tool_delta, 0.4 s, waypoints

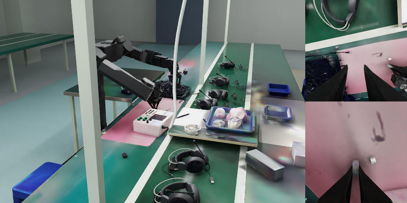R 17 788 2004, 11 99 12, 76 -1 -65, 14. L 182 654 2148, 23 96 -13, -50 0 -87, 40. Camera 812, 0 34 94, 100 0 0

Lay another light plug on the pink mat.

R501496503501500500515 L500500500500500500499
